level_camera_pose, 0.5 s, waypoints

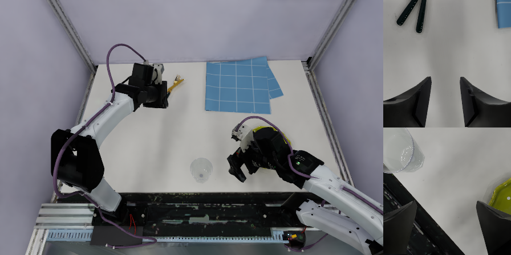R 142 739 279, -57 71 41, 66 10 74, 89. L -146 710 524, 25 76 60, 97 -14 -22, 40. Camera 860, -3 87 50, 100 3 0
R535685320443571541566510574089 L463678381525576560597486478040

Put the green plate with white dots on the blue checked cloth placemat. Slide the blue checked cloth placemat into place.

R554685331442578522570535562089 L486683395529575559596474485040
